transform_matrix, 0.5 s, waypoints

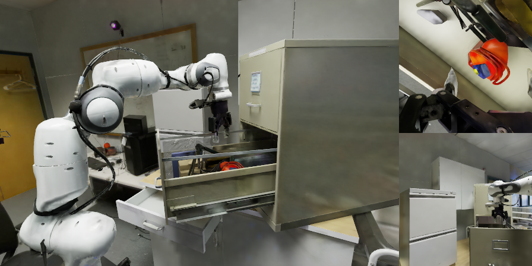R 560 -175 385, 0 -6 -100, 100 -8 1, 91. Camera -175 -544 633, 81 53 -24, 53 -84 -5
matrix: 0.076 0.997 0.001 0.560 0.995 -0.076 -0.061 -0.175 -0.061 0.005 -0.998 0.385; gripper: 0.091

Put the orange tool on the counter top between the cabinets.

matrix: 0.229 0.973 -0.013 0.585 0.973 -0.229 -0.006 -0.209 -0.009 -0.011 -1.000 0.248
